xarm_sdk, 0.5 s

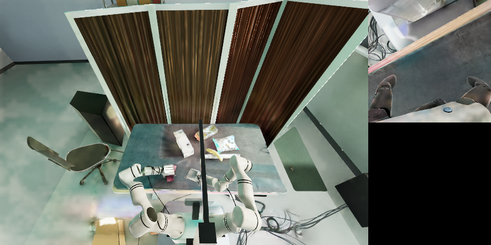R 314 -9 69, -4 -8 -100, 49 86 -9, 103, tips 8 69 147, 5 159 141, -12 82 91, -28 84 84, -47 84 82. L 366 187 49, -16 -2 -99, 17 -99 -1, 55, tips 7 85 132, 22 130 144, 23 87 85, 38 85 72, 55 86 65. Camera -107 30 1246, 67 2 -74, 0 -100 -3
right.set_servo_cartesian([314.1, -8.5, 68.8, -174.6, 0.3, 150.3])
right.set_gripper_position(850)
right.move_thumb(8.3, 69.2, 146.6)
right.move_index(4.6, 159.4, 141.2)
right.move_middle(-11.6, 82.2, 91.2)
right.move_ring(-28.5, 84.1, 83.7)
right.move_little(-47.3, 84.2, 81.6)
left.set_servo_cartesian([366.3, 187.4, 48.6, -179.5, 9.3, 10.0])
left.set_gripper_position(462)
left.move_thumb(7.0, 84.8, 131.8)
left.move_index(22.2, 130.2, 144.5)
left.move_middle(23.0, 87.4, 85.1)
left.move_ring(37.8, 84.8, 72.1)
left.move_little(55.1, 85.7, 65.0)

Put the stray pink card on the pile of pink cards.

right.set_servo_cartesian([314.0, -8.6, 68.6, -174.7, 0.3, 150.3])
left.set_servo_cartesian([404.6, 187.0, 47.4, -179.4, 8.7, 9.5])
left.set_gripper_position(395)
left.move_thumb(7.1, 84.6, 132.0)
